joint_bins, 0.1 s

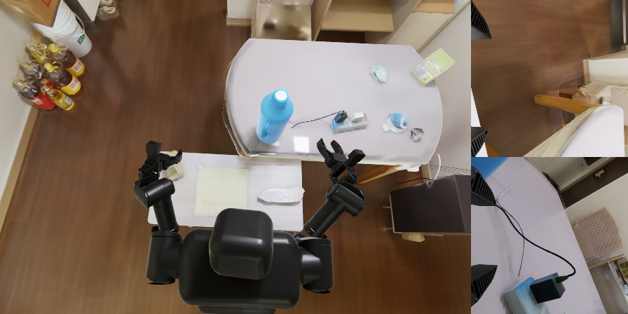R joints -8 -1 -36 -121 -7 65 39, 520 -392 194, 92 20 -33, 5 -91 -41, 70. L joints -1 8 16 -134 -34 71 -63, 470 334 179, 78 -22 -59, -26 -97 2, 94. Camera 68 8 1298, 31 2 -95, 4 -100 -1

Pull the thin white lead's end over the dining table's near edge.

127 128 130 134 86 126 89 142 128 128 128 128 128 128 128 255
